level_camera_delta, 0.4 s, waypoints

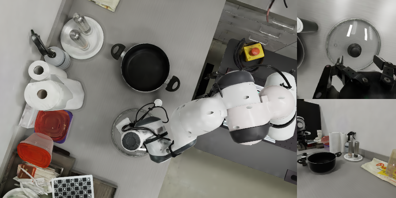R -57 1381 -111, 2 100 -1, -12 0 -99, 83. Camera 1487, 0 100 4, 100 0 0

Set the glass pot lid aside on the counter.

R496551500501501502500
